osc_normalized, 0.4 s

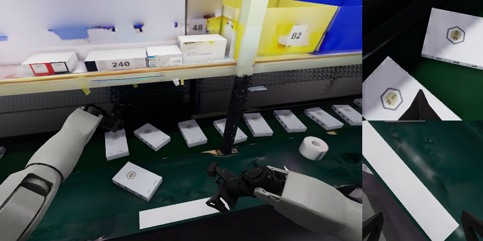R 499 -56 119, 30 53 -79, 87 -49 0, 89. L 858 376 111, 52 -29 -81, -49 -87 0, 0. Base. Camera 156 59 717, 78 1 -62, 1 -100 0

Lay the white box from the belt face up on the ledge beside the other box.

[0.000, 0.000, 0.000, 0.000, 0.000, 0.000, -0.98, 0.000, 0.000, 0.000, 0.000, 0.000, 0.000, 1.00, 0.123, -0.007, -0.021]
